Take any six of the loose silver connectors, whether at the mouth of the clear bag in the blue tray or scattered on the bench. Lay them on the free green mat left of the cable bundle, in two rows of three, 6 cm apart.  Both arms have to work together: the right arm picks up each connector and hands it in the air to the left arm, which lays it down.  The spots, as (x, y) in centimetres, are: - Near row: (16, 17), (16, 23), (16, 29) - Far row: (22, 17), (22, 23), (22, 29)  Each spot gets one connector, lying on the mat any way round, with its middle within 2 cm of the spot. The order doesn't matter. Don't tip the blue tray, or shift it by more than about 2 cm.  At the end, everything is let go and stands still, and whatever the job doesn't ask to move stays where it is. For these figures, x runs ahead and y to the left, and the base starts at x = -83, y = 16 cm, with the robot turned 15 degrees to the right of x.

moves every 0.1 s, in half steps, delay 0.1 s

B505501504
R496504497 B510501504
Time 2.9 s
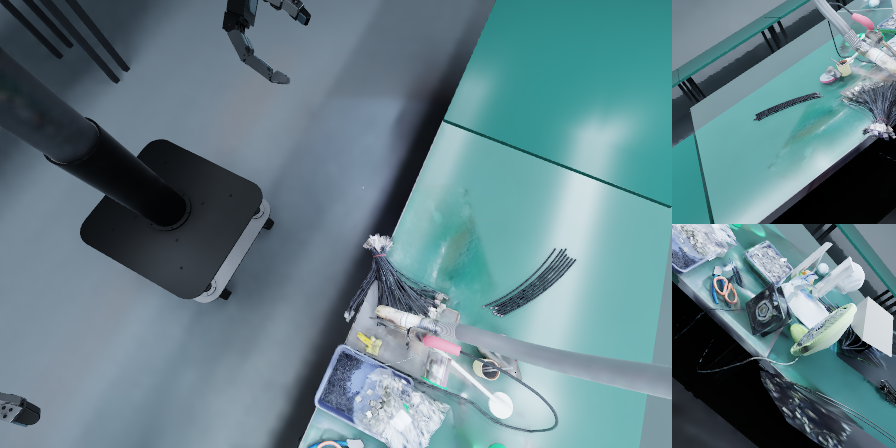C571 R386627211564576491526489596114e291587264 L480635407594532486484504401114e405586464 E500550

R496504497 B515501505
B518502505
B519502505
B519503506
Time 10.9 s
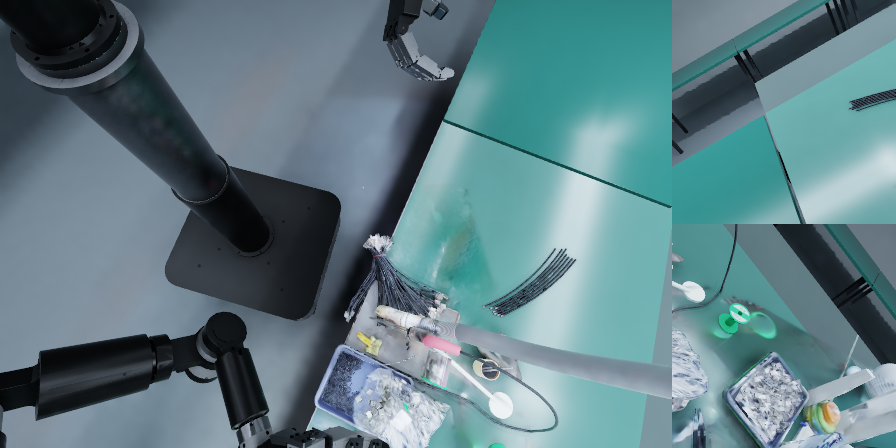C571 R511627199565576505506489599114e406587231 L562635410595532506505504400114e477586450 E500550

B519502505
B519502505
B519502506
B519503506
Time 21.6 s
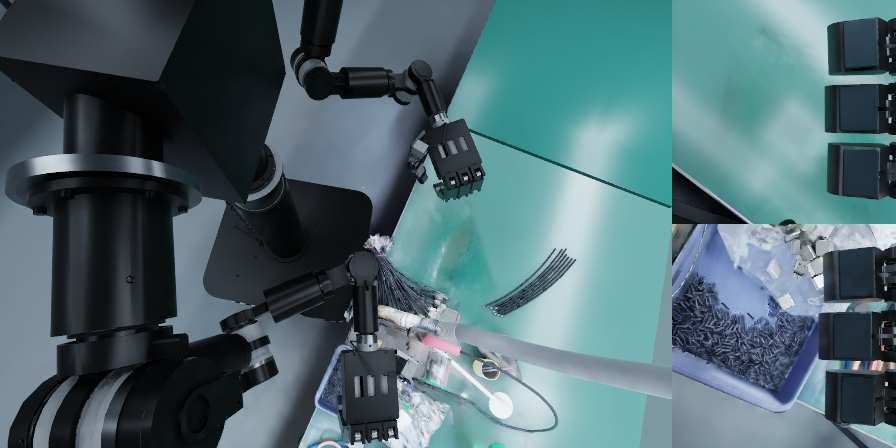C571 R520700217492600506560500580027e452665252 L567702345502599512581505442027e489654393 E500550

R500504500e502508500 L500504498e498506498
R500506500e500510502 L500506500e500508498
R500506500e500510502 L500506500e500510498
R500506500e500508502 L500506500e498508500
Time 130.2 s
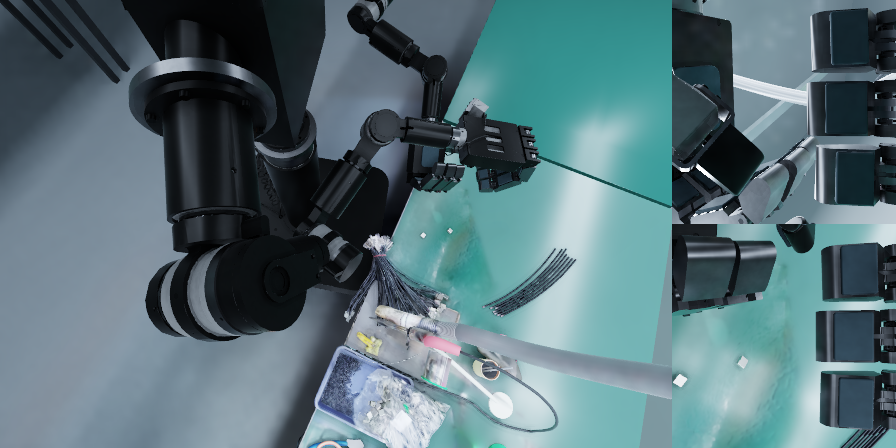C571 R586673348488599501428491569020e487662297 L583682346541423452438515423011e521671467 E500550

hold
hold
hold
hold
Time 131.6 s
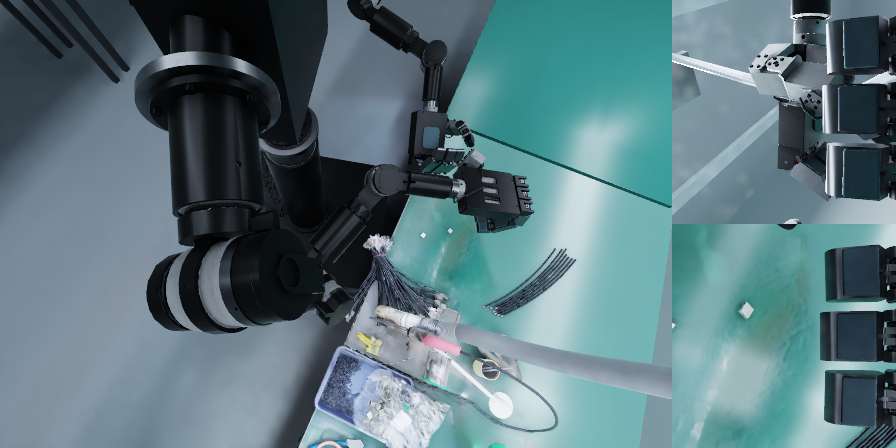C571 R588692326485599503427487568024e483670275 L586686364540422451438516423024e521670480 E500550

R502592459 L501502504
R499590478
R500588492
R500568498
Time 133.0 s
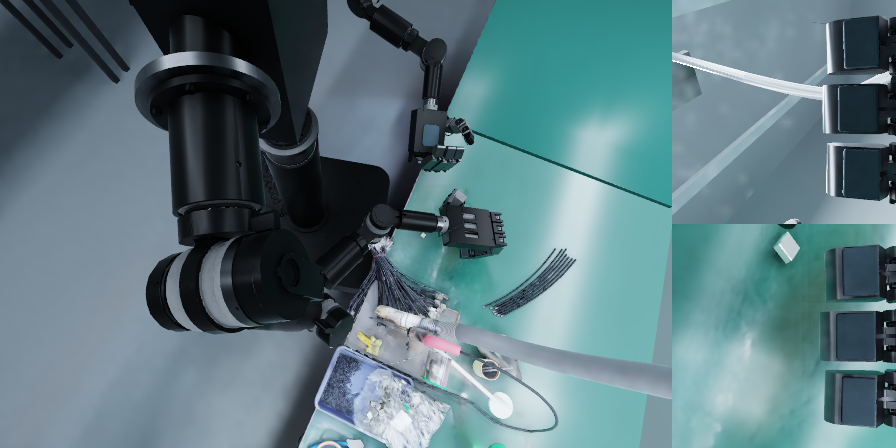C571 R588723319484599503428486568024e482672265 L586686365540422451438516423024e521670482 E500550

R498520498
R500516500
R502510502
R500506500
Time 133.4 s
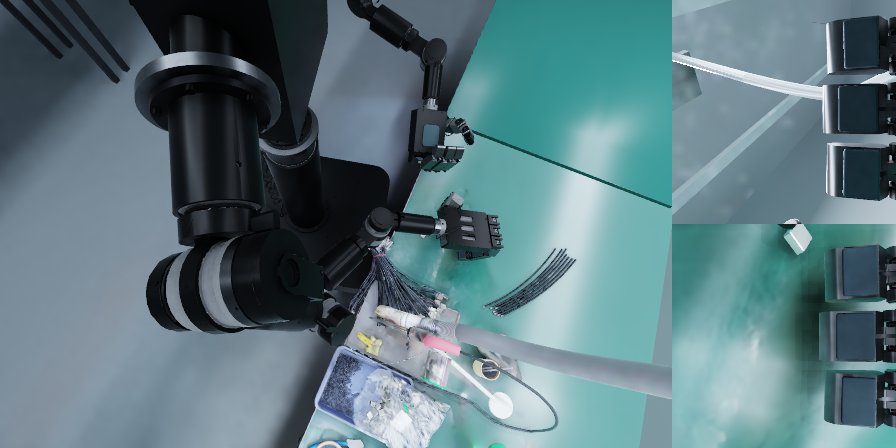C571 R588726318484599503428486568024e483672265 L586686365540422451438516423024e521670482 E500550

hold
hold
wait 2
R500502500
R500504500
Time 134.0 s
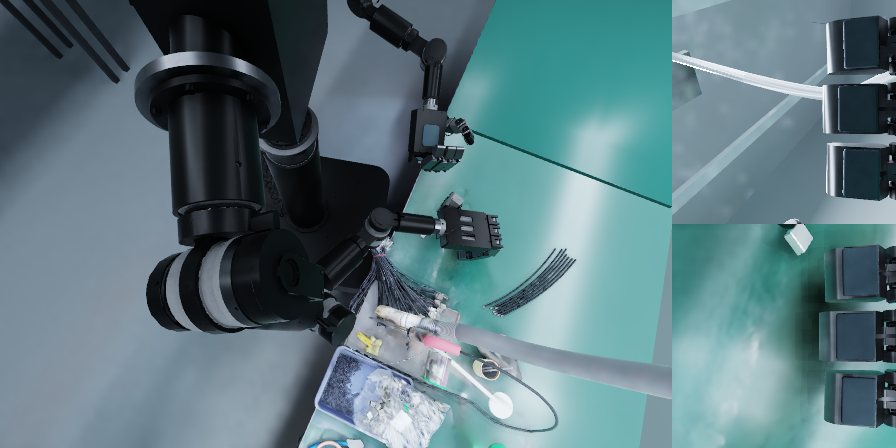C571 R588727319484599503428486568024e483672265 L586686365540422451438516423024e521670482 E500550

R500504500
R500504500
hold
R500504500
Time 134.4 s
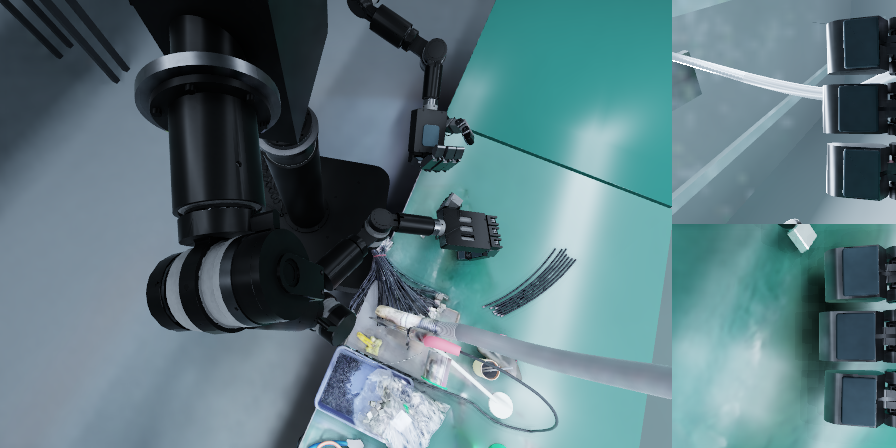C571 R588728318484599503428486568024e483672265 L586686365540422451438516423024e521670482 E500550

R500504500
R500504500
hold
R500504502
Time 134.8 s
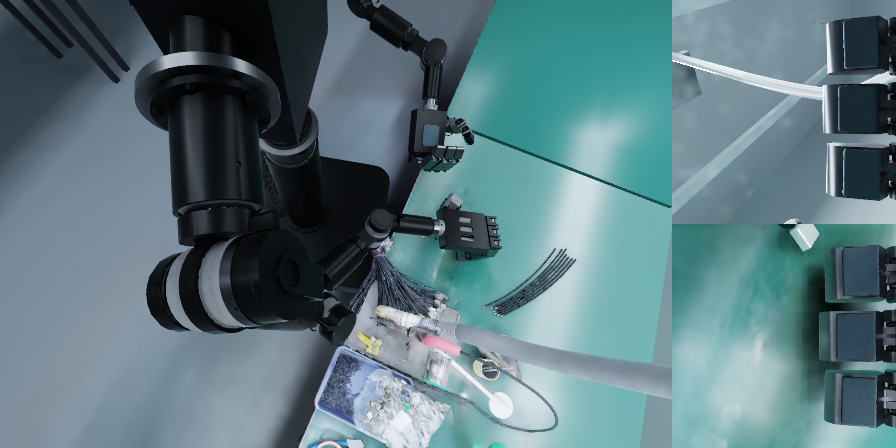C571 R588728318484599503428486568024e483672265 L586686365540422451438516423024e521670482 E500550

R500504502
R500504500
hold
R500502500
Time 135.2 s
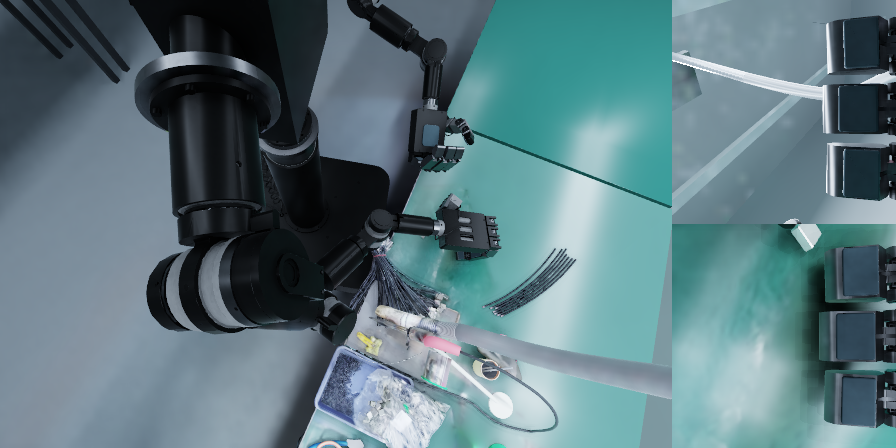C571 R588729319484599503428486568024e483672265 L586686365540422451438516423024e521670482 E500550

R500504500
R500504500
hold
hold
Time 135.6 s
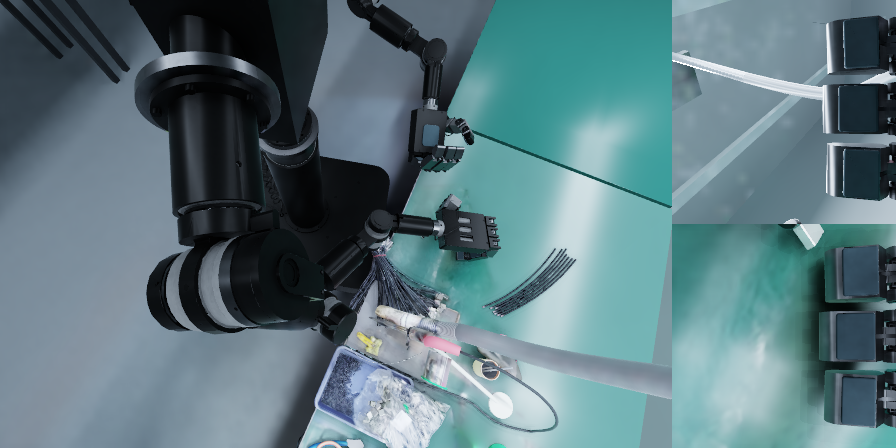C571 R588729319484599503428486568024e483672265 L586686365540422451438516423024e521670482 E500550

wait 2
R502504500498500500500
R504506497
R504508497
R502510500
R500506500
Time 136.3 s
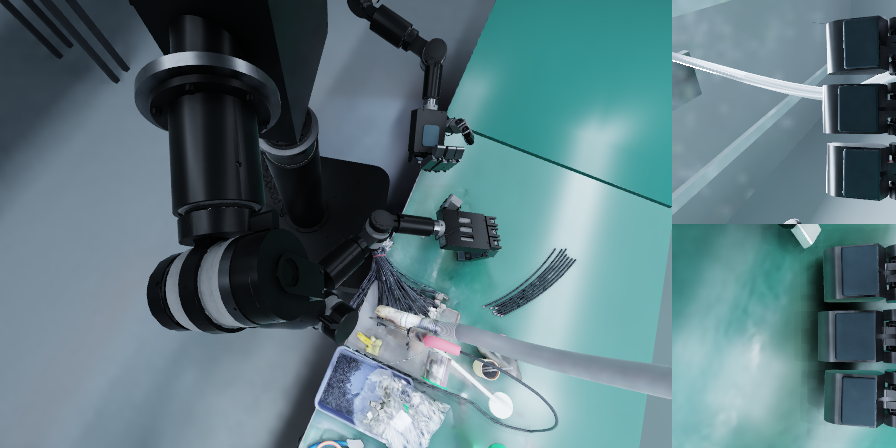C571 R589730318484599502428487568023e484671266 L586686365540422451438516423024e521670482 E500550

R500504500
hold
hold
hold
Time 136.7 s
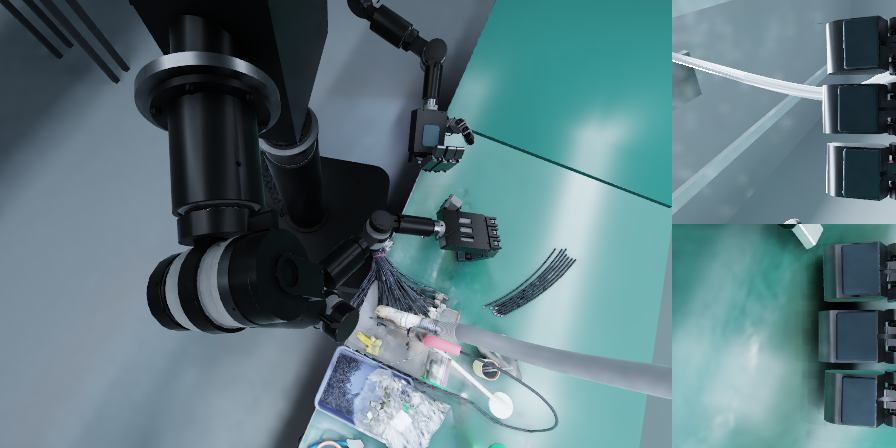C571 R589731318484599502428487568024e484671266 L586686365540422451438516423024e521670482 E500550

hold
R498502498
R496504499
R496504501500498500489
R498504500500498500489
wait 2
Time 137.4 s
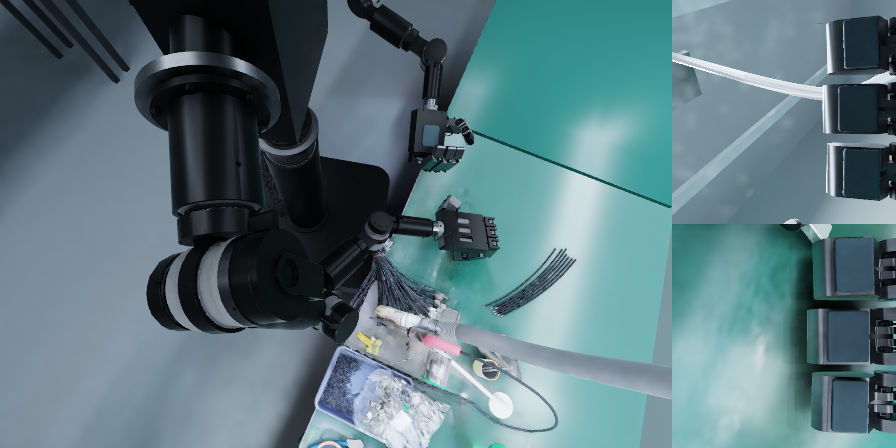C571 R588731319484599503427487567012e484671265 L586686365540422451438516423024e521670482 E500550

hold
Re493502508
Re493502508
hold
hold
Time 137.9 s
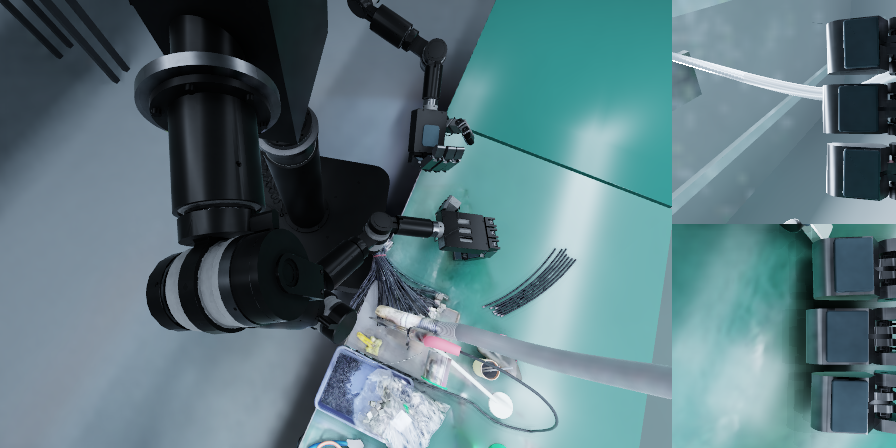C571 R588731318484599503427486567012e483672266 L586686365540422451438516423024e521670482 E500550

hold
R500496500500502500508
R500492500500502502508
R502494502
R503500503
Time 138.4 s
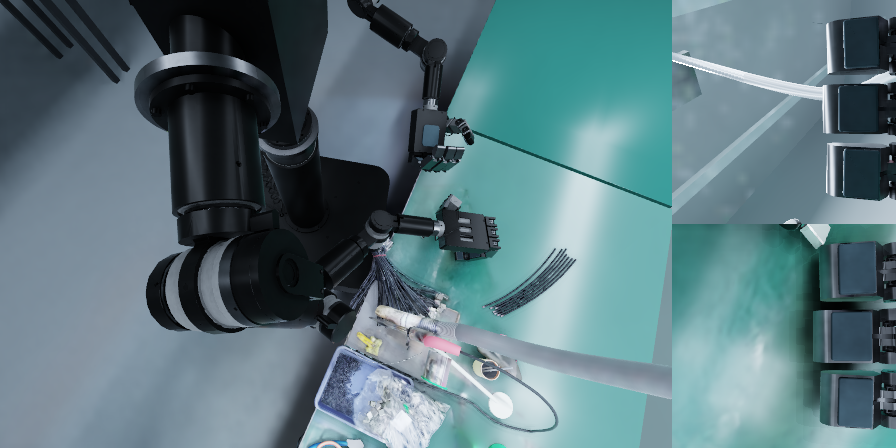C571 R588731318484599503428486568019e483672267 L586686365540422451438516423024e521670482 E500550

R502502502
R502504502
hold
hold
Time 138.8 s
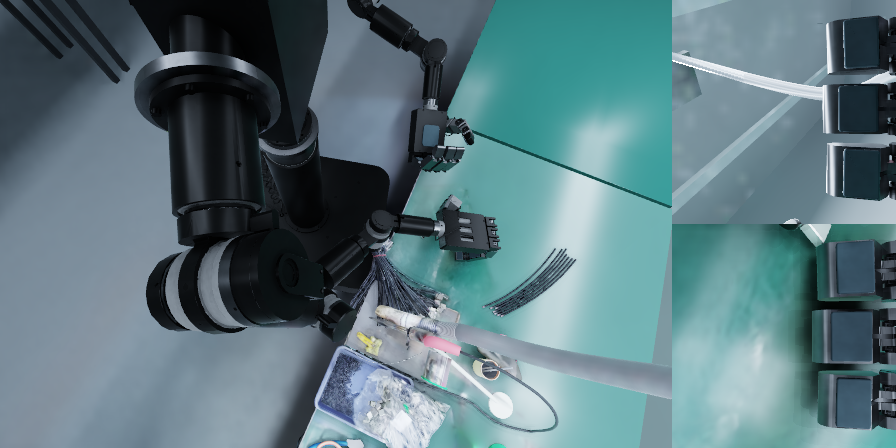C571 R588731318483599502428486568018e483671267 L586686365540422451438516423024e521670482 E500550

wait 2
R500494500502500498508
R500490500502500498508
R502492500
R504496499
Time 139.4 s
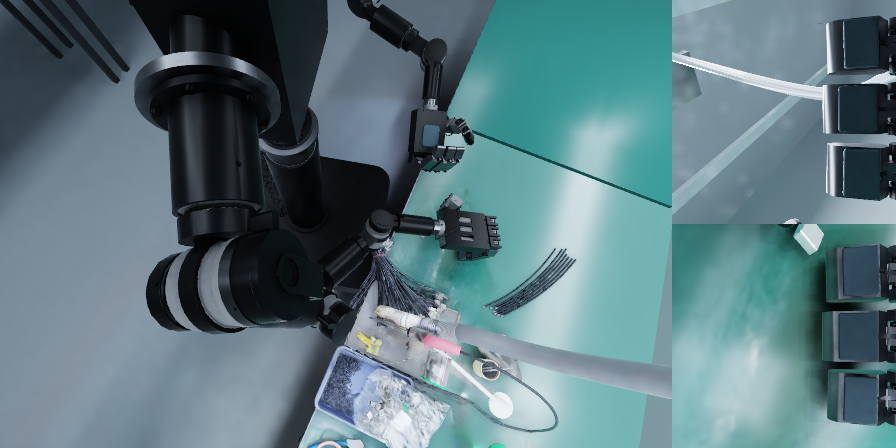C571 R589730319484599503428486568026e483672267 L586686365540422451438516423024e521670482 E500550

R507498503
R507498505
R503502503500500500494
R500506502500500500494
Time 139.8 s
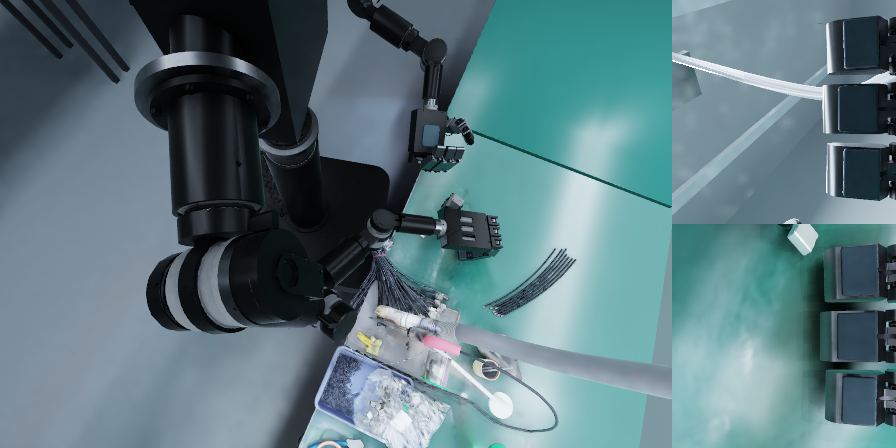C571 R589730319484599503428486568022e484671267 L586686365540422451438516423024e521670482 E500550

R500506502
R502506500
R500504500
R500502500
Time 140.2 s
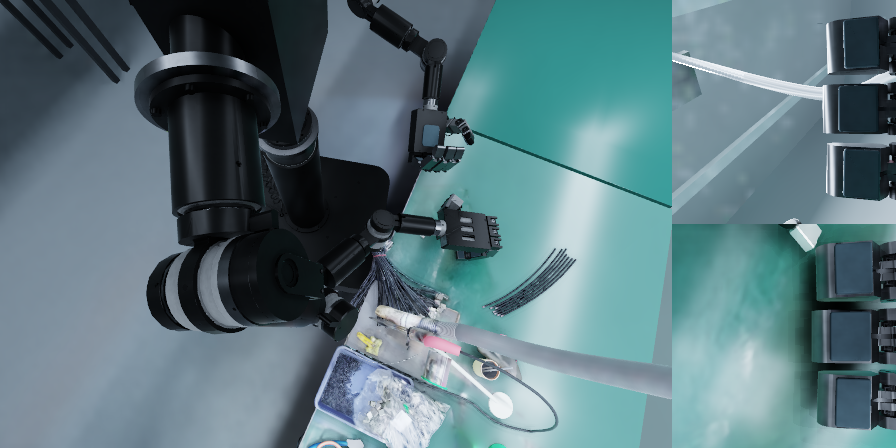C571 R590731319484599503428486568018e484671267 L586686365540422451438516423024e521670482 E500550

hold
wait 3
R500504500
R500506500
R500506500
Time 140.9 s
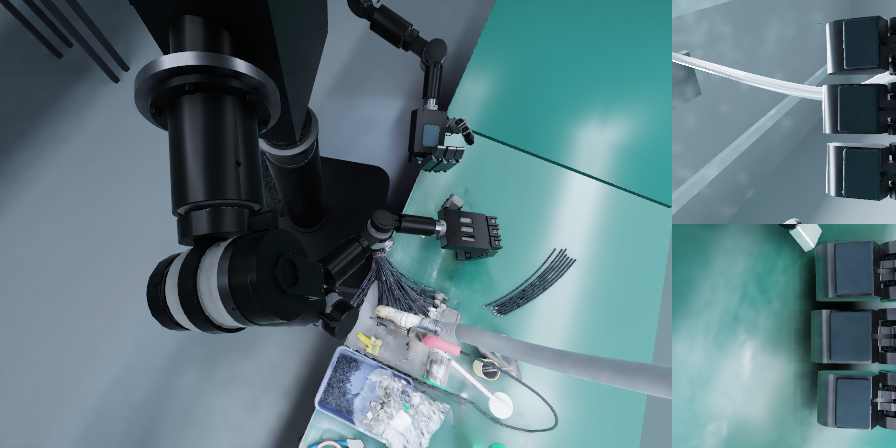C571 R590731319484599503428487568018e484671267 L586686365540422451438516423024e521670482 E500550

R500504500
R500504500500500500495
R500504500500500500495
hold
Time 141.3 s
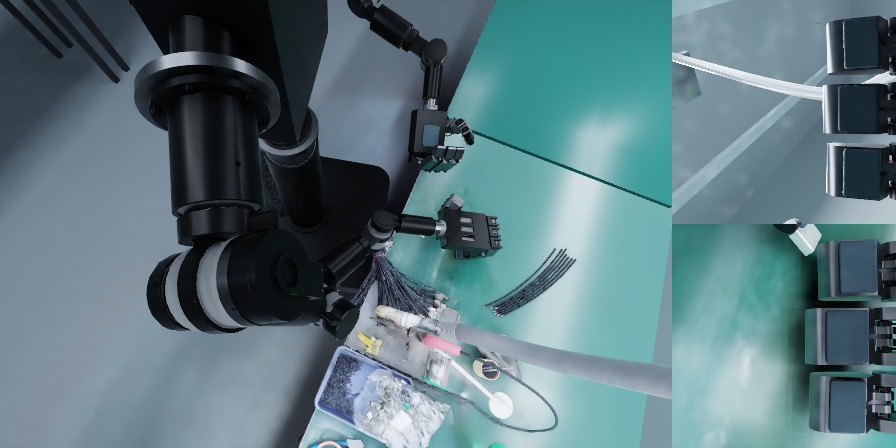C571 R590731320485599505428486568012e485671268 L586686365540422451438516423024e521670482 E500550

hold
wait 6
R500498498
R498494498
R498494498
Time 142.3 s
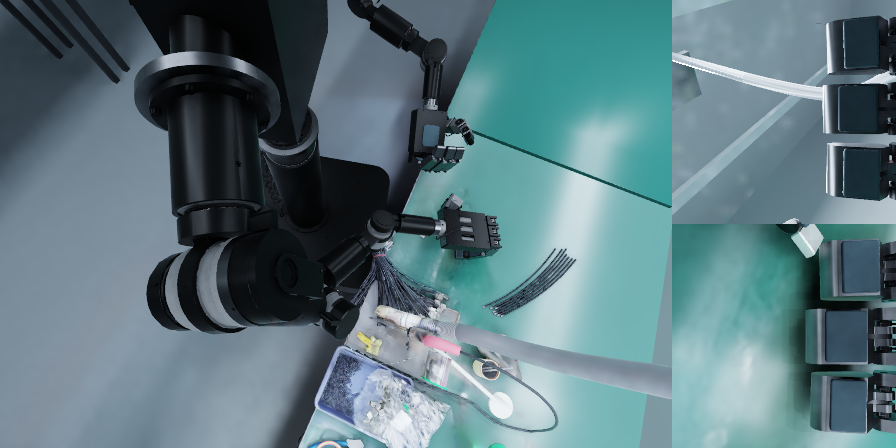C571 R590731320485599504428486568013e484671268 L586686365540422451438516423024e521670482 E500550

R500494500
R500490500
R500484500
R500478500
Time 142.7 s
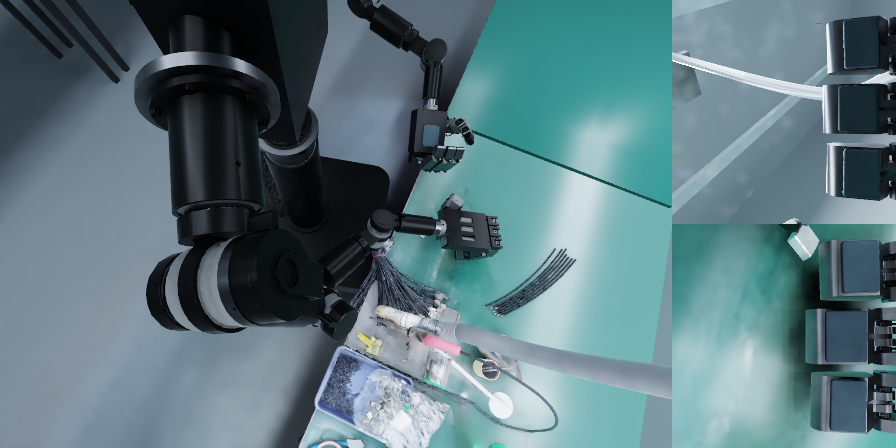C571 R589729319484599503428486568013e484671267 L586686365540422451438516423024e521670482 E500550

R500472500
R500500500
R500500500
R500492498
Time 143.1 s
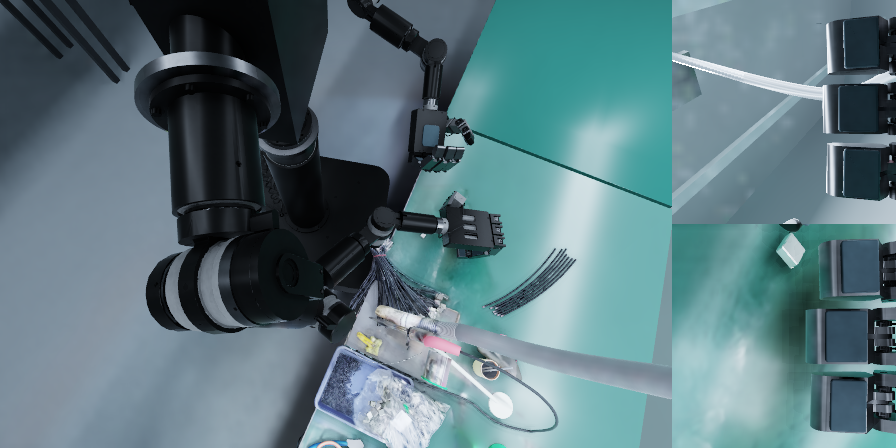C571 R589727319484599503428486568013e483671267 L586686365540422451438516423024e521670482 E500550

hold
hold
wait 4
R499504496497496503514
R498506490495492503514
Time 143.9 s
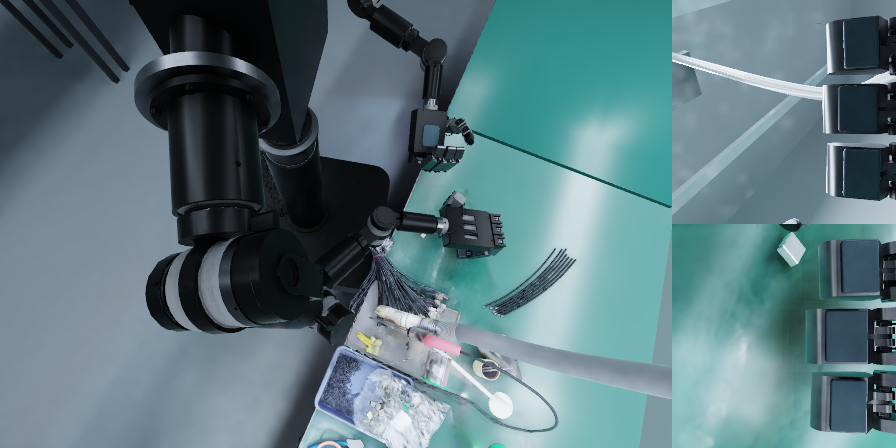C571 R589726319484599502427486567018e483672266 L586686365540422451438516423024e521670482 E500550

R499510494
R500516498
R500514500
R500510500
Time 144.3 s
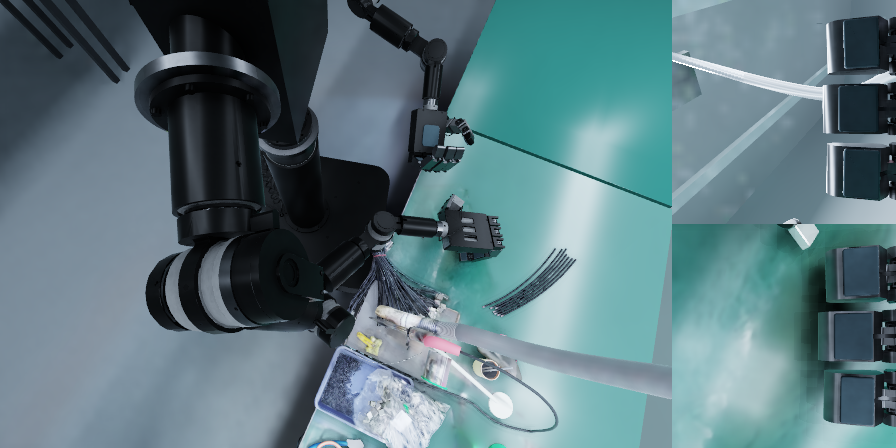C571 R589729317483598500426487566025e483672265 L586686365540422451438516423024e521670482 E500550

R500504500
hold
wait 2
R502502502
R505504503502502502500
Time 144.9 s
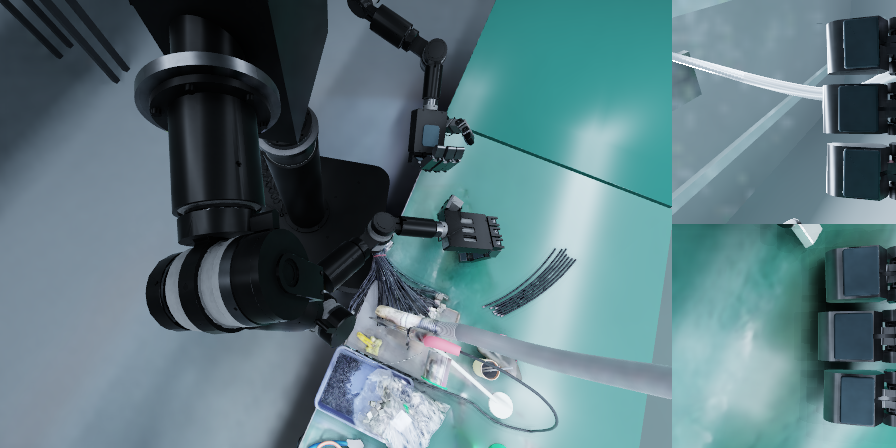C571 R589729317483598500426487566025e483672265 L586686365540422451438516423024e521670482 E500550

R503504503502502502495
R501506504500500500495
R500508502
R502508500
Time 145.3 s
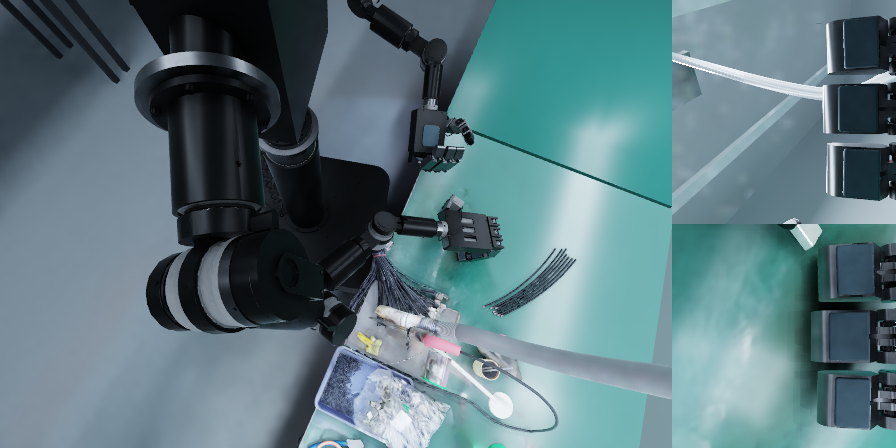C571 R589730318482598501426486566019e484671266 L586686365540422451438516423024e521670482 E500550

R500506500
R500506500
R500504500
hold
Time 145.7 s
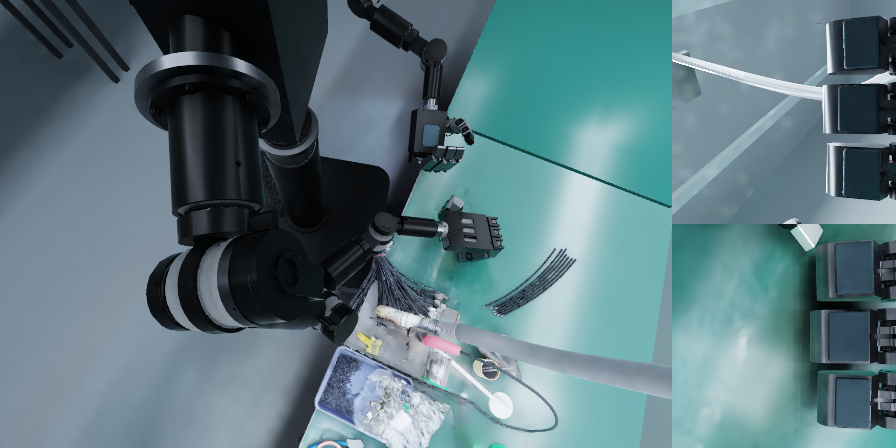C571 R590731318483599501426487566019e484671266 L586686365540422451438516423024e521670482 E500550

hold
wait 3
R500502500500500500493
R500504500502500500493
hold
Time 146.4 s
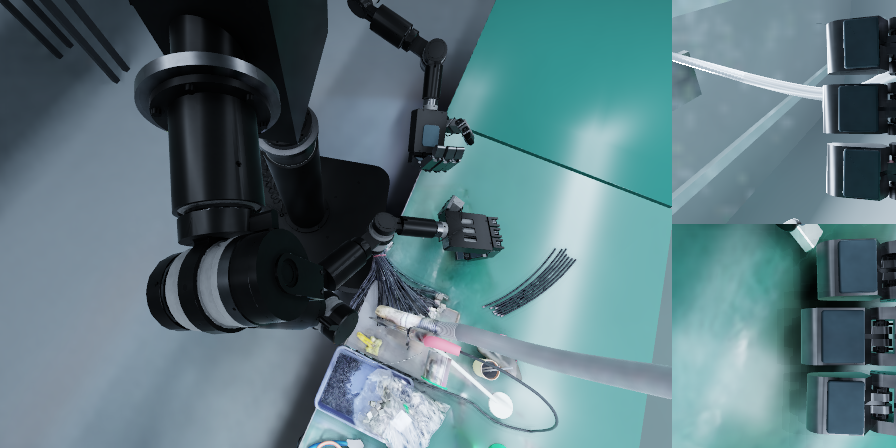C571 R590731318483599502426486566011e484671266 L586686365540422451438516423024e521670482 E500550

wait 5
R500498502
R500494502498500500500
R500494500
R500494500
